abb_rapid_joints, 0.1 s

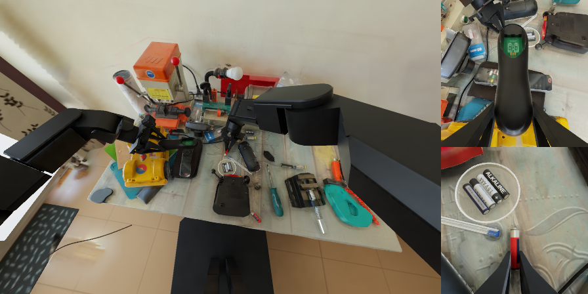R joints -62 -2 113 -33 37 49 -66, 533 -15 13, -52 25 -82, 43 90 0, 9. L joints 25 -51 -35 87 46 -65 -35, 471 226 159, 7 -69 -72, -99 -10 0, 42. Torso joints 20. Base. Camera 216 25 594, 49 -1 -87, 0 -100 1
T_ROB_R: MoveAbsJ [-62.0,-2.4,112.7,-32.6,36.7,48.5,-65.8], vmax, fine, tool0;
T_ROB_R: g_MoveTo 9.4;
T_ROB_L: MoveAbsJ [25.0,-51.2,-34.6,87.1,45.6,-65.4,-34.9], vmax, fine, tool0;
T_ROB_L: g_MoveTo 41.6;
Set_torso [20.0];
Set_base [0.0,0.0,0.0];

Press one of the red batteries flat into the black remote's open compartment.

T_ROB_R: g_MoveTo 0.0;
T_ROB_L: MoveAbsJ [25.0,-51.2,-34.6,86.9,45.6,-65.4,-34.9], vmax, fine, tool0;
T_ROB_L: g_MoveTo 35.4;
